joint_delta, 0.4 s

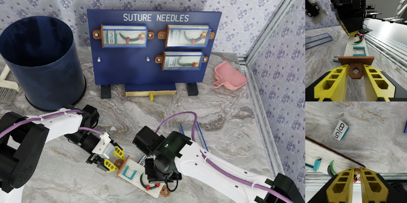R joints 47 91 63 -63 -1 45, 178 -110 74, -3 0 -100, 3 -100 0, 11. L joints -27 123 72 -55 70 106, 228 21 57, -49 -81 -33, -86 52 1, 28. Camera -1 2 841, 51 -11 -85, -4 -99 11

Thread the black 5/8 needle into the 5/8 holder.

R509488481514497583489 L500500500500499500486
